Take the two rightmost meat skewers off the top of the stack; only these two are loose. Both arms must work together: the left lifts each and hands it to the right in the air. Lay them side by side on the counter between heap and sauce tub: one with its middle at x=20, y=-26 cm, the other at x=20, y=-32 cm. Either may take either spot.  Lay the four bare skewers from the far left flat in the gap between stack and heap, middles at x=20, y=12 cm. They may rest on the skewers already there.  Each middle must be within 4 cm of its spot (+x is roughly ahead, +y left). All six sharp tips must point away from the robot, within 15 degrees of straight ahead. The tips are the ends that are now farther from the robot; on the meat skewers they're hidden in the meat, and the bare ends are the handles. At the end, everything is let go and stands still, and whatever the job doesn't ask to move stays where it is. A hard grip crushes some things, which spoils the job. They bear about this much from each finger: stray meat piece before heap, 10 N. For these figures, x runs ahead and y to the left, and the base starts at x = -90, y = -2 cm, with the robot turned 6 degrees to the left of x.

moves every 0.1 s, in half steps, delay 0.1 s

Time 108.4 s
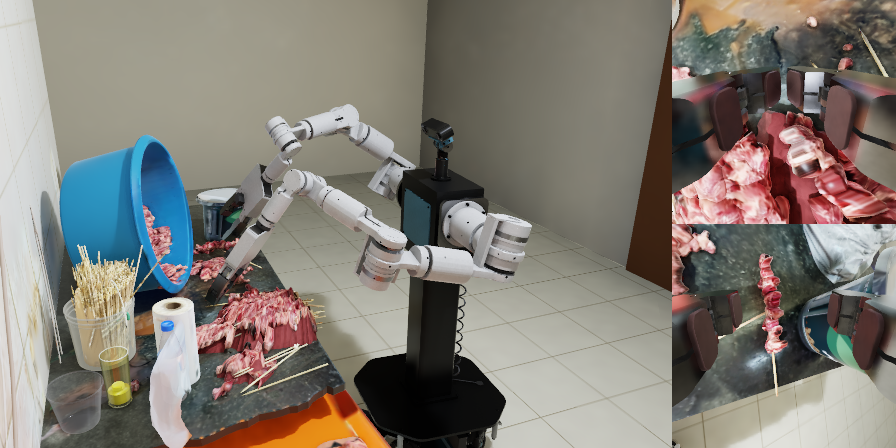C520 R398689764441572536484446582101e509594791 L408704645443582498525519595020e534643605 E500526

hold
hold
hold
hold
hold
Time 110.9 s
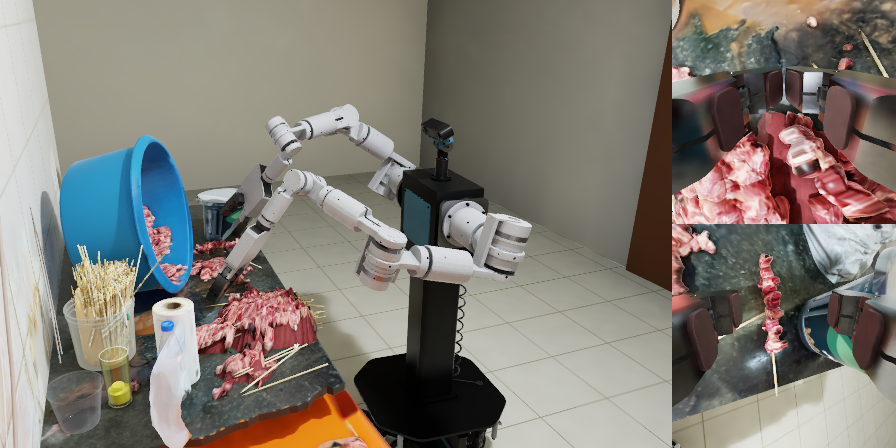C520 R398689764441572536484446582101e509594791 L408704645443582498525519595021e534642605 E500526

L503476505500500500509
L503472505
L503472503
L503472503
L503470505
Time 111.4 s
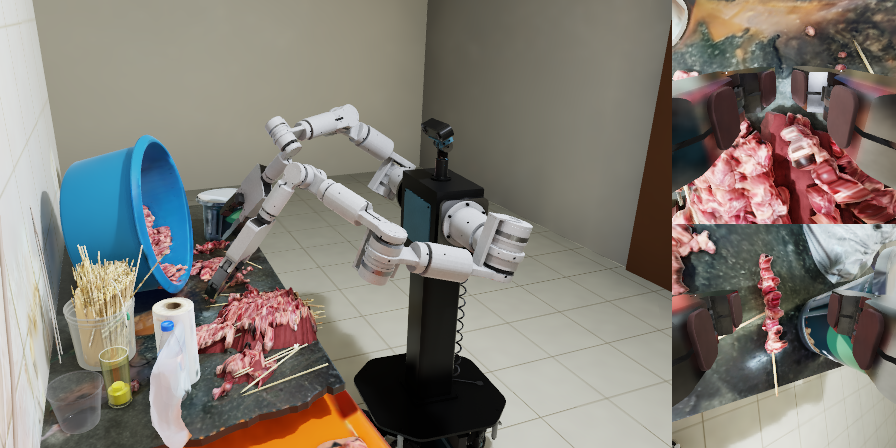C520 R398689764441572536484446582101e509594791 L408698646443582498524519595024e534639607 E500526

L503470505499500502505
L503476503
L503478503
L503474503
L503470505
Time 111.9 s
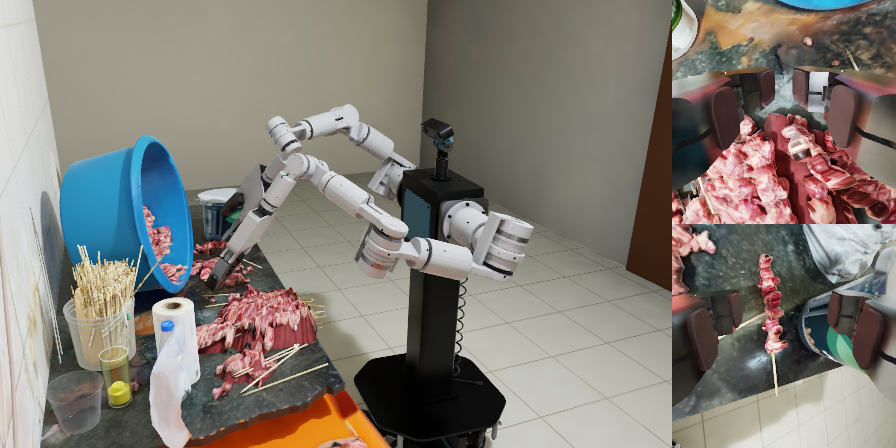C520 R398689764441572536484446582101e509594791 L409691647443582498524519595030e535635609 E500526

L505470506
L505470506
L503470503
L503472503
L503478505
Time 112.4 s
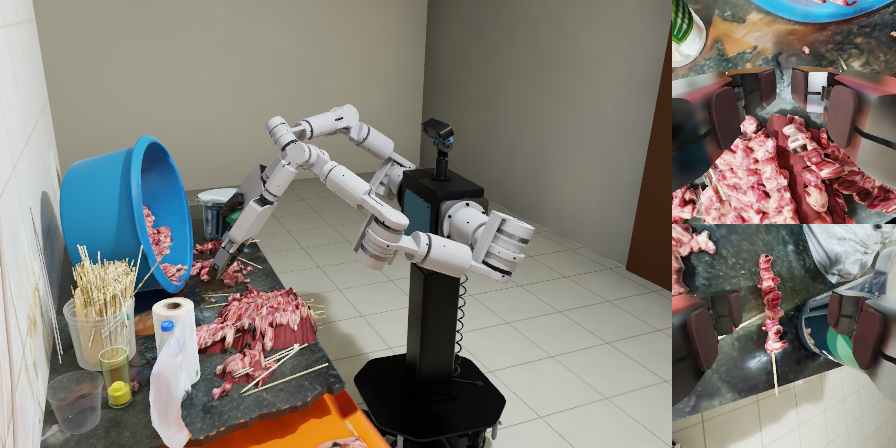C520 R398689764441572536484446582101e509594791 L410684647443582498524519595024e535631611 E500526

L501488502500500500505
hold
hold
hold
hold
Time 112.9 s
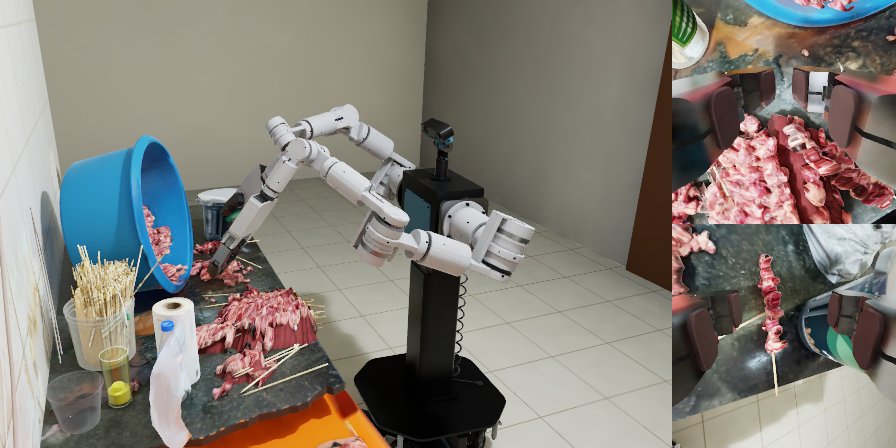C520 R398689764441572536484446582101e509594791 L410682648442582498524519595030e535630612 E500526

hold
hold
hold
hold
hold
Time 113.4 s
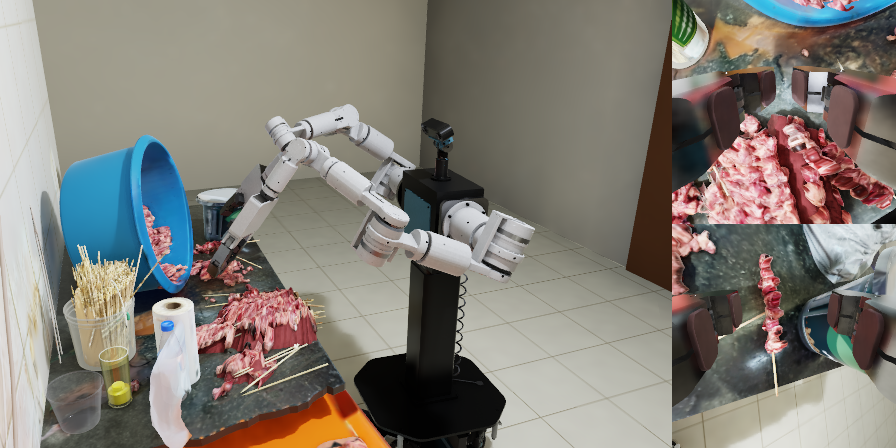C520 R398689764441572536484446582101e509594791 L410682648442582498524519595024e535630612 E500526

L499500502500500500505
hold
hold
hold
hold
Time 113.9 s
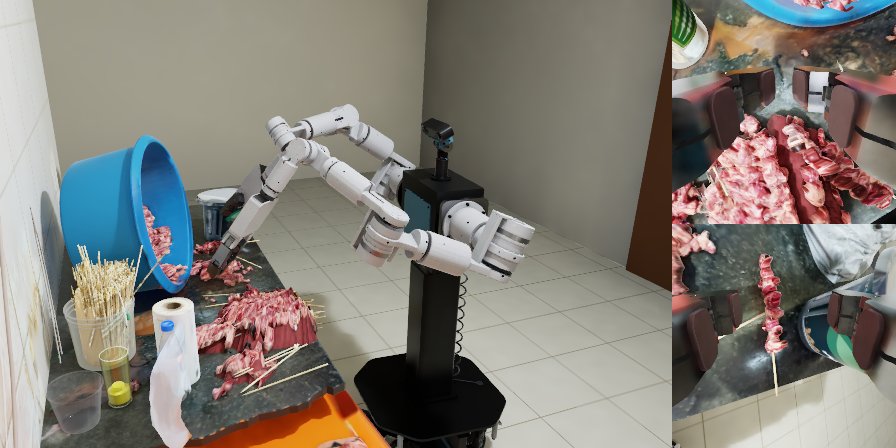C520 R398689764441572536484446582101e509594791 L410682648443582498524519595030e535630613 E500526

hold
hold
hold
hold
hold
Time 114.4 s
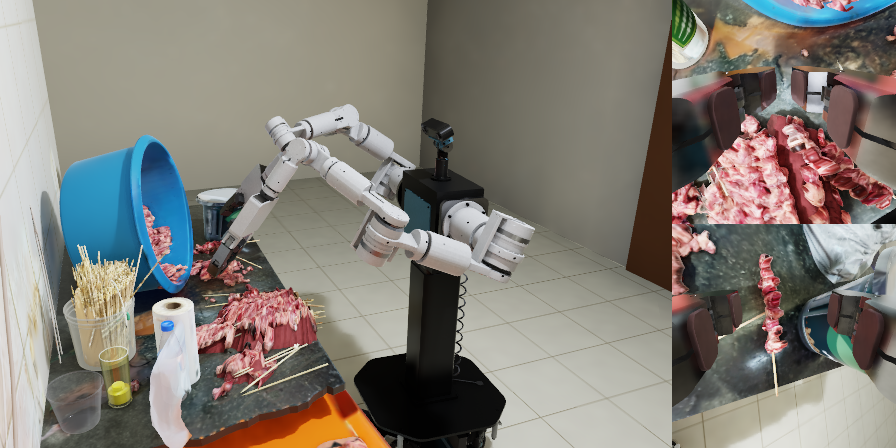C520 R398689764441572536484446582101e509594791 L410682648443582498524519595025e535630613 E500526

L501500498500500500505
hold
hold
hold
hold
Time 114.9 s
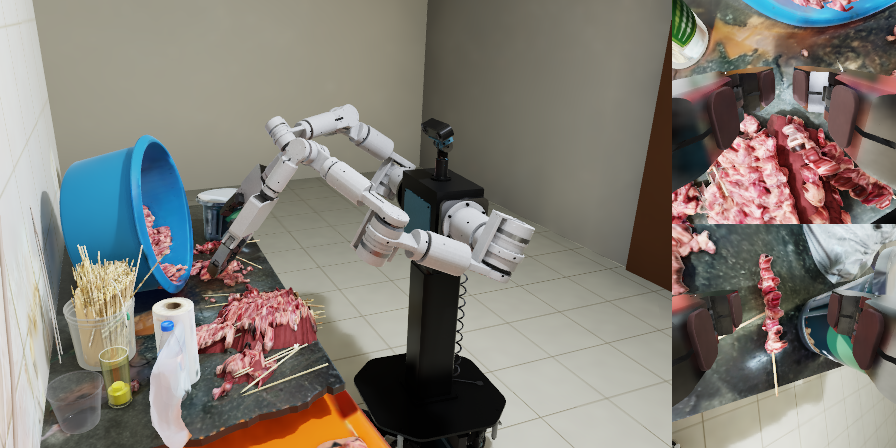C520 R398689764441572536484446582101e509594791 L410682648443582498524519595030e535630613 E500526

hold
hold
hold
hold
hold
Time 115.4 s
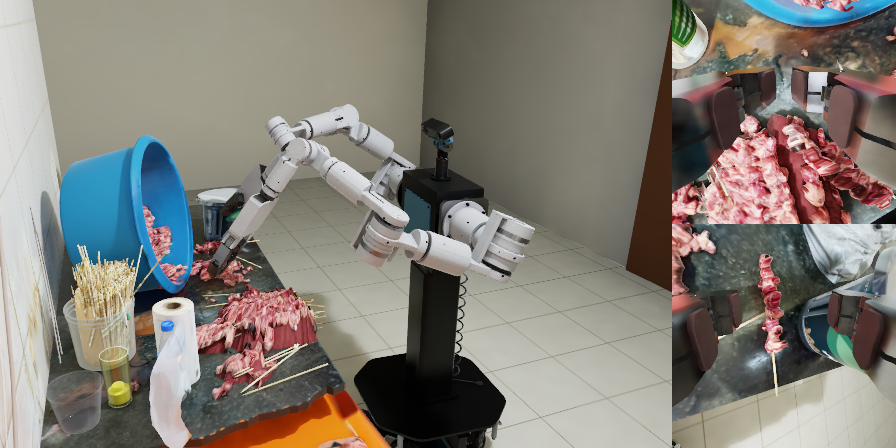C520 R398689764441572536484446582101e509594791 L410682648443582498524519595024e535630613 E500526

L500500500500500500505
hold
hold
hold
hold
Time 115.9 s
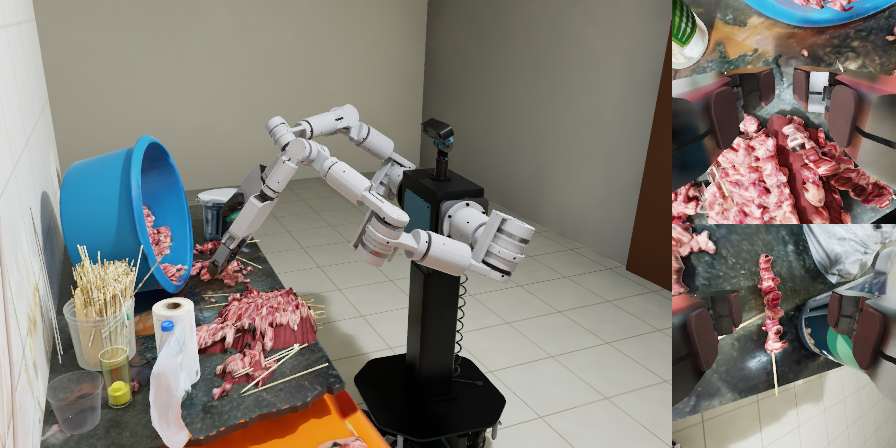C520 R398689764441572536484446582101e509594791 L410682648443582498524519595030e535630613 E500526

hold
hold
hold
hold
hold
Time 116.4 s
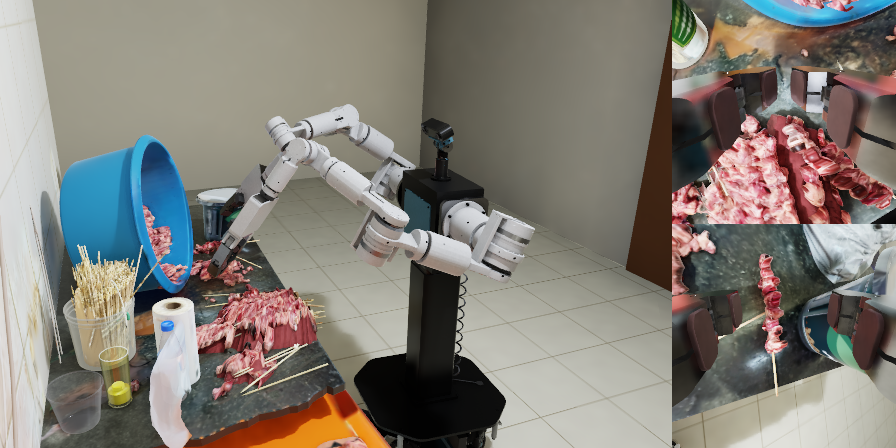C520 R398689764441572536484446582101e509594791 L410682648443582498524519595026e535630613 E500526

L503502505e499498504
L509504513503498497500e499500502
L519508522507494496500e500500500
L527512535511490497505e502502492
L537516544514488496500e501502490
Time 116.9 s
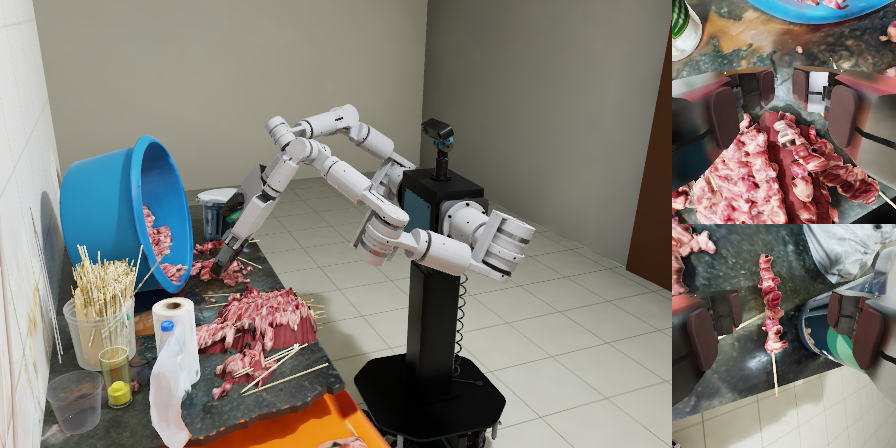C520 R398689763441572536484446582101e509594791 L414684653444583500521514597029e535630613 E500526

L546518549514486494500e502502492
L555520554515486492500e502502492
L563524556517484490500e503502490
L568524553517480490500e501502488
L573526550515478490500e501502490
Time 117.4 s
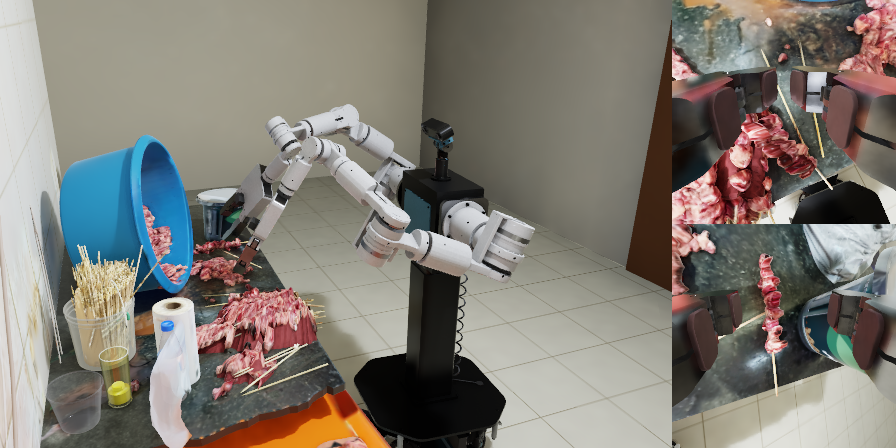C520 R398689764441572536484446582101e509594791 L429689667450586504504497600025e536630610 E500526

L577526550515478490500e501502490
L581526543515478490500e502504486
L581526536514478489500e502504486
L580526532511478491500e503502490
L578524525509478492500e503502490
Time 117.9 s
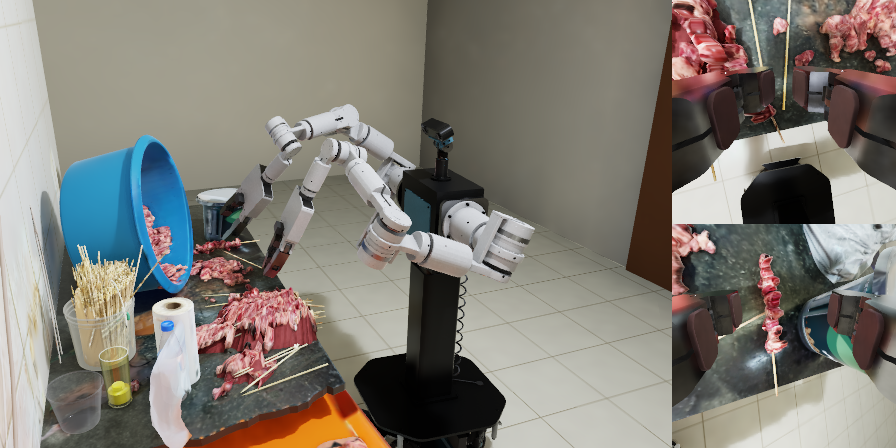C520 R398689764441572536484446582101e509594791 L450696678457590507481484597030e537631607 E500526

L574522518509480492500e503502490
L567522513506480493500e503502490
L558520507506482493500e502502492
L551516504506486495500e502502492
L541512502503488497500e502502494
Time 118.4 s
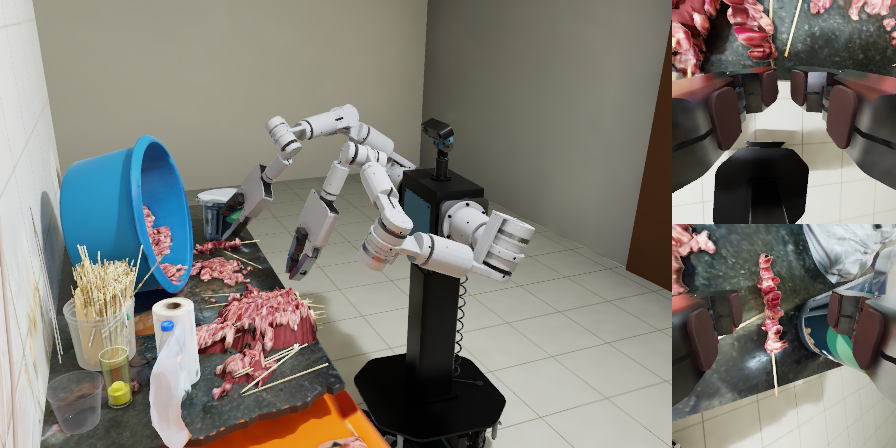C520 R398689764441572536484446582101e509594791 L467702681462592506463479590026e537631605 E500526

L530508503501492498500e500500500
L516504501501494498500e500500500
L506502500e501500498
L500500500500500500505
hold
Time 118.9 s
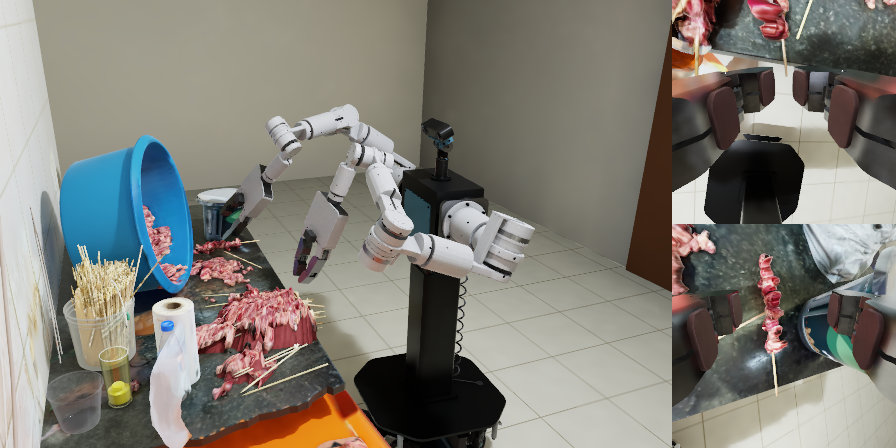C520 R398689764441572536484446582101e509594791 L472703681463593504458479588029e537632605 E500526

hold
hold
hold
hold
hold
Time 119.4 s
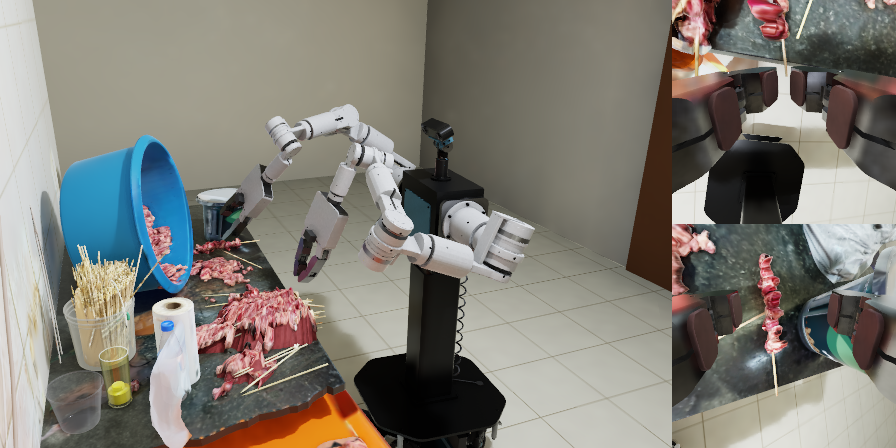C520 R398689764441572536484446582101e509594791 L472703681463593504458479588029e537632605 E500526

hold
hold
hold
L500500500500500500505
hold
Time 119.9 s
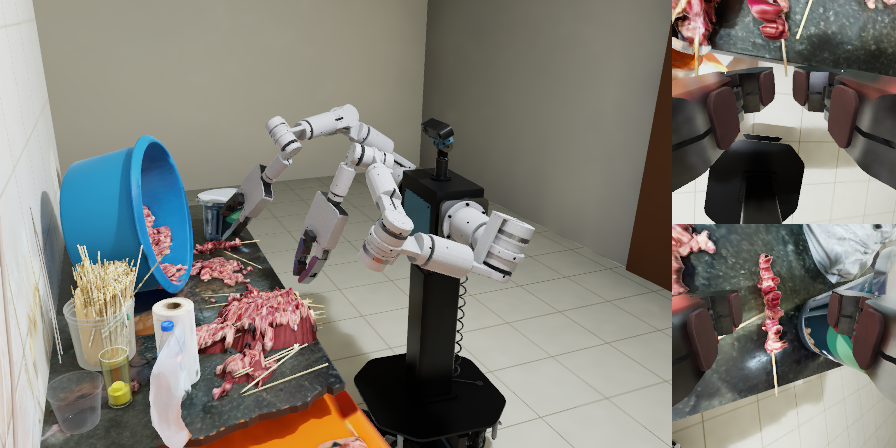C520 R398689764441572536484446582101e509594791 L472703681463593504458479588029e537632605 E500526

hold
L500500500500500500505
hold
hold
hold
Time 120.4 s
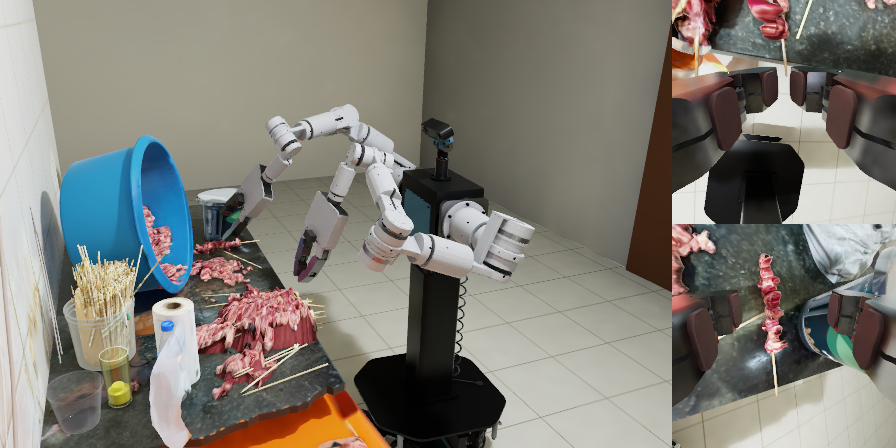C520 R398689764441572536484446582101e509594791 L472703681463593504458479588030e537632605 E500526

hold
hold
hold
hold
hold
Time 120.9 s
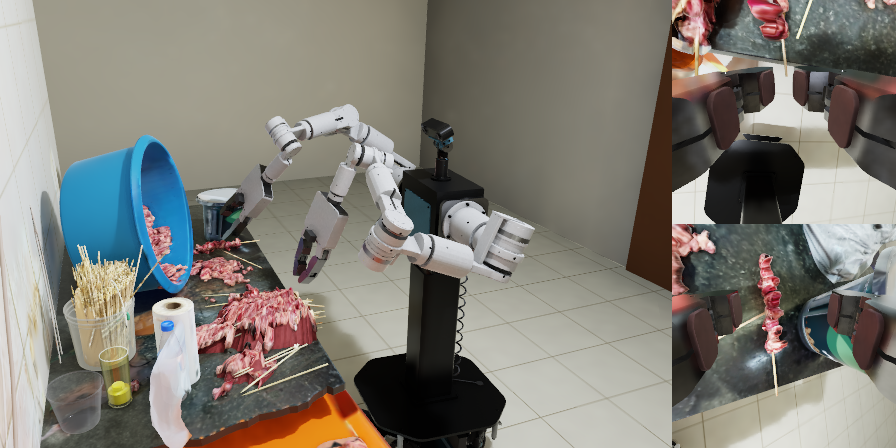C520 R398689764441572536484446582101e509594791 L472703681463593504458479588027e537632605 E500526

hold
L500500500500500500505
hold
hold
hold
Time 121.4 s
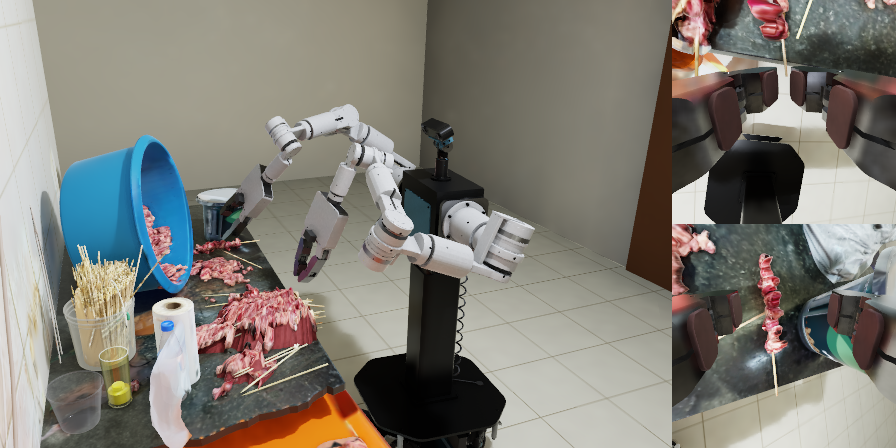C520 R398689764441572536484446582101e509594791 L472703681463593504458479588030e537632605 E500526

hold
hold
hold
hold
hold
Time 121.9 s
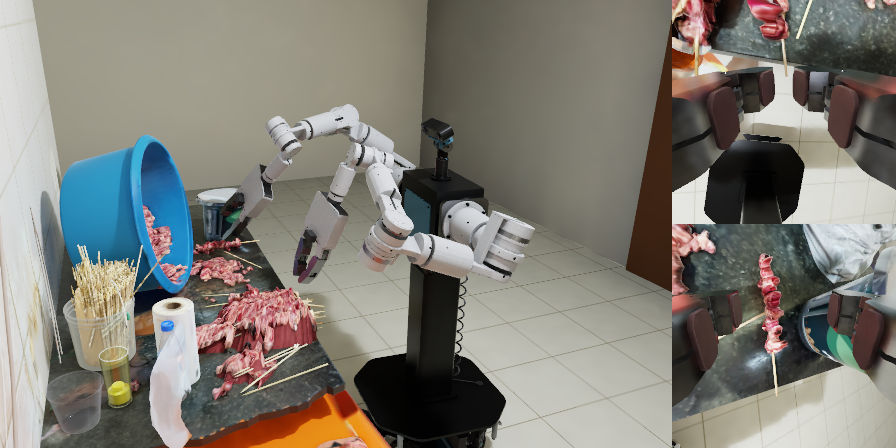C520 R398689764441572536484446582101e509594791 L472703681463593504458479588026e537632605 E500526

hold
hold
hold
hold
hold
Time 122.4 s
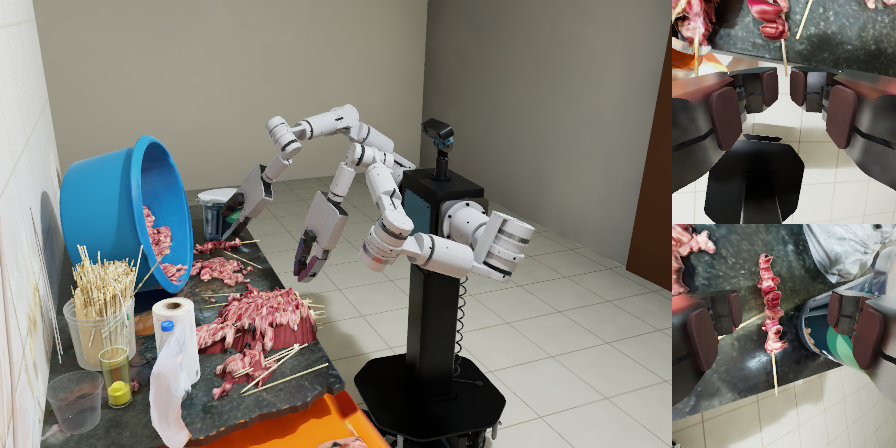C520 R398689764441572536484446582101e509594791 L472703681463593504458479588031e537632605 E500526

hold
hold
hold
hold
hold
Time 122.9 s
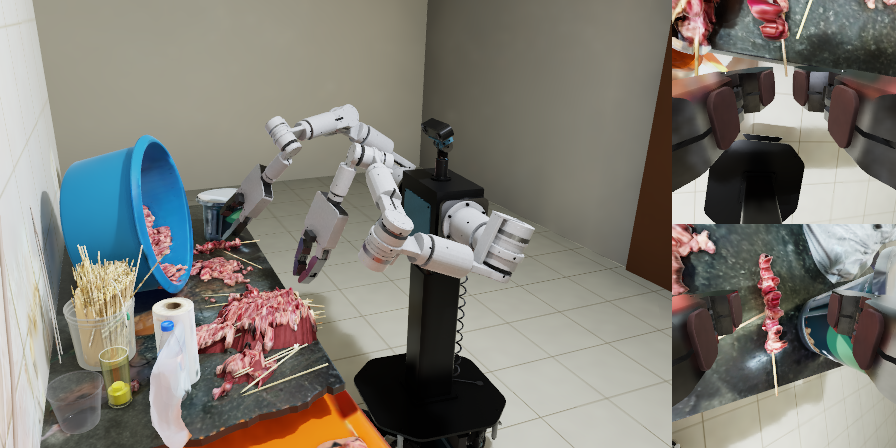C520 R398689764441572536484446582101e509594791 L472703681463593504458479588026e537632605 E500526

hold
hold
hold
hold
L500500500500500500505
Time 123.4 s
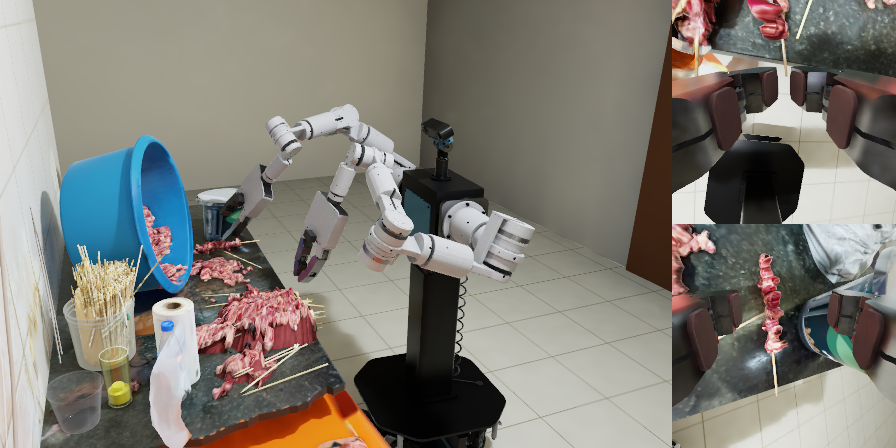C520 R398689764441572536484446582101e509594791 L472703681463593504458479588031e537632605 E500526

hold
hold
hold
hold
hold
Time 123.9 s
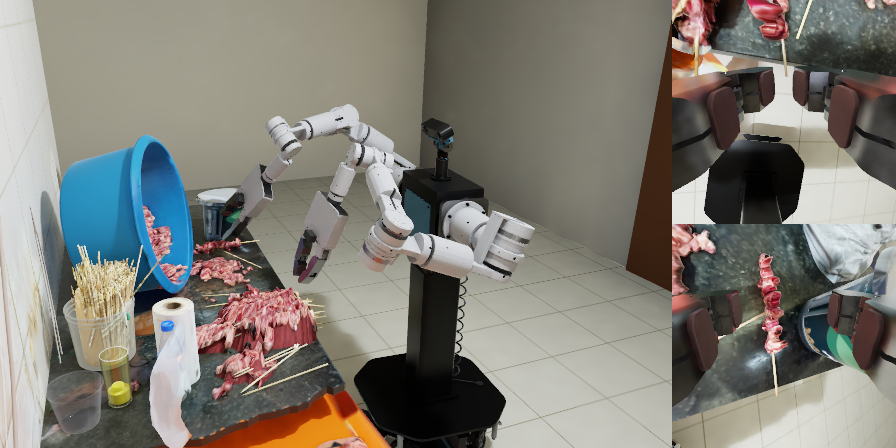C520 R398689764441572536484446582101e509594791 L472703681463593504458479588025e537632605 E500526

hold
hold
hold
hold
L500500500500500500505
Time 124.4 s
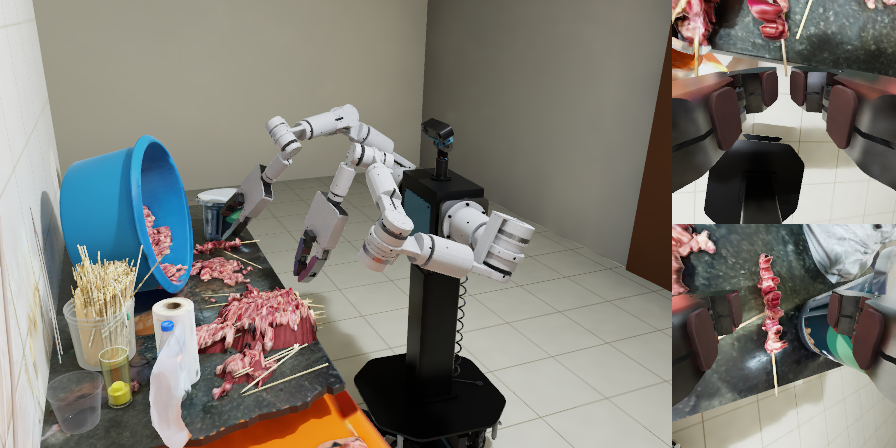C520 R398689764441572536484446582101e509594791 L472703681463593504458479588031e537632605 E500526

hold
hold
hold
hold
hold
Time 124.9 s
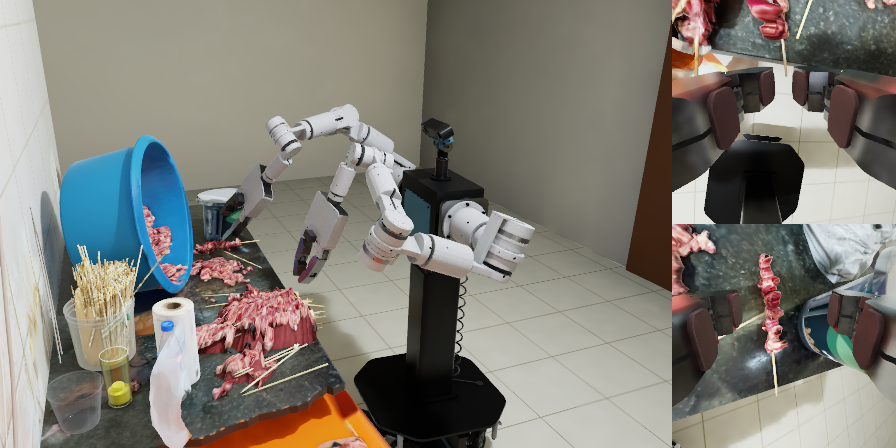C520 R398689764441572536484446582101e509594791 L472703681463593504458479588024e537632605 E500526

hold
hold
hold
hold
hold
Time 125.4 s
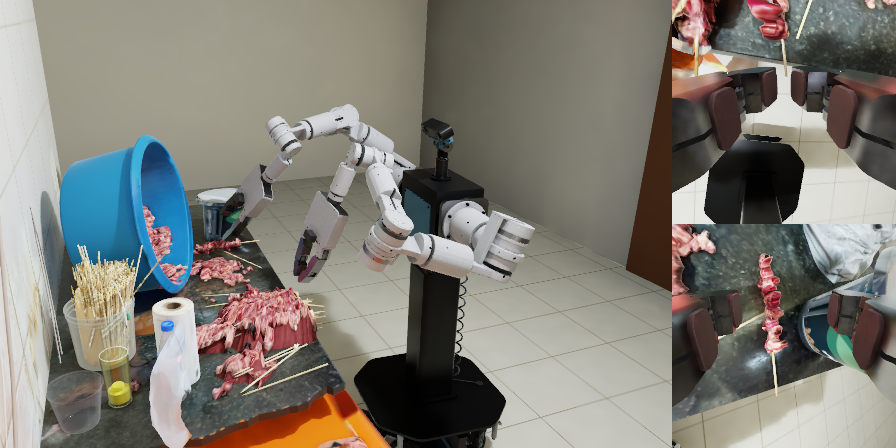C520 R398689764441572536484446582101e509594791 L472703681463593504458479588031e537632605 E500526

hold
hold
L500498500500500500505
hold
hold
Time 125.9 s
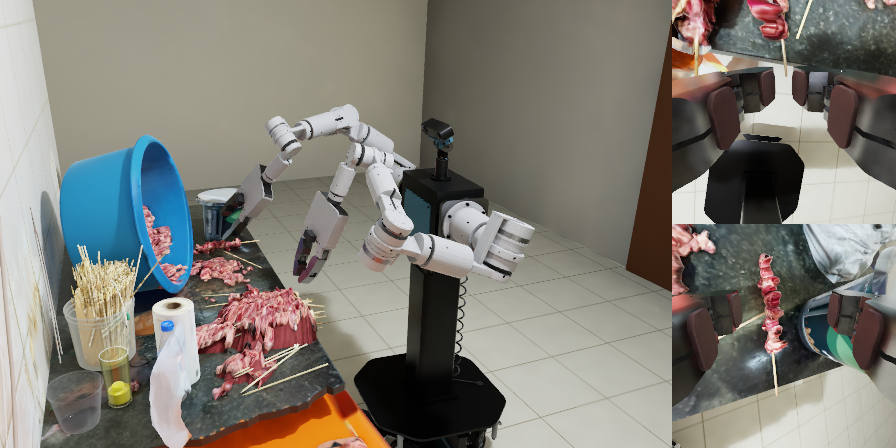C520 R398689764441572536484446582101e509594791 L472703681463593504458479588024e537632605 E500526

hold
hold
hold
hold
hold
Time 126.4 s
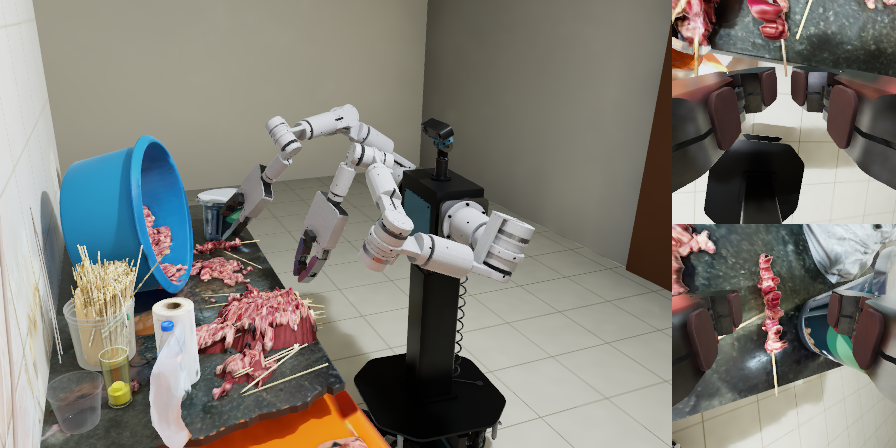C520 R398689764441572536484446582101e509594791 L472703681463593504458479588030e537632605 E500526

hold
hold
L500500500500500500505
hold
hold
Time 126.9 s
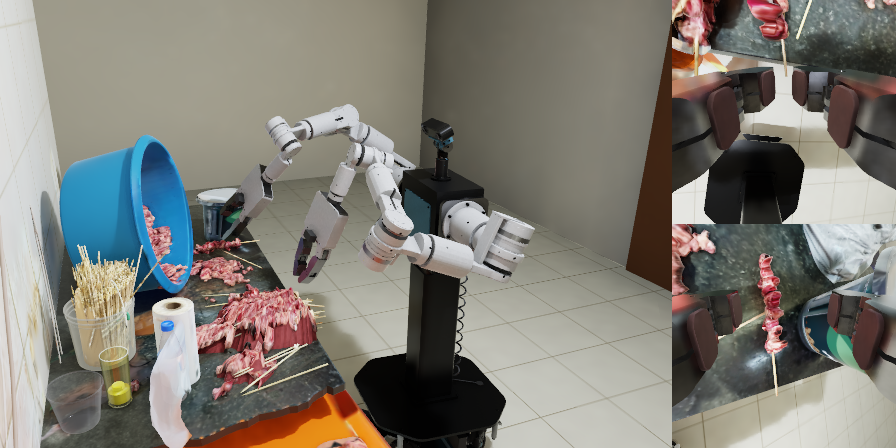C520 R398689764441572536484446582101e509594791 L472703681463593504458479588024e537632605 E500526

hold
hold
hold
hold
hold
